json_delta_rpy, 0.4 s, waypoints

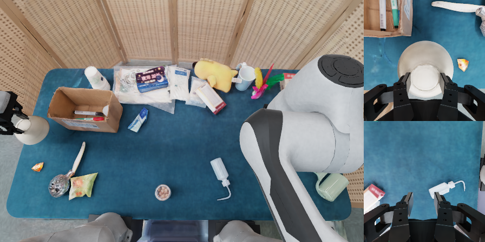R 328 -253 300, 0 -2 -100, -100 1 0, 34. L 366 584 178, -4 -2 -100, -100 -5 4, 45. Camera 148 -27 861, 36 2 -93, 5 -100 0

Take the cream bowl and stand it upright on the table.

{"right": {"position": {"x": 0.1, "y": 2.5, "z": -0.2}, "rotation": {"roll": 0.6, "pitch": 0.0, "yaw": 0.1}}, "left": {"position": {"x": 2.0, "y": -6.1, "z": 74.2}, "rotation": {"roll": -0.7, "pitch": -2.1, "yaw": 1.1}, "grip": 0.06}}
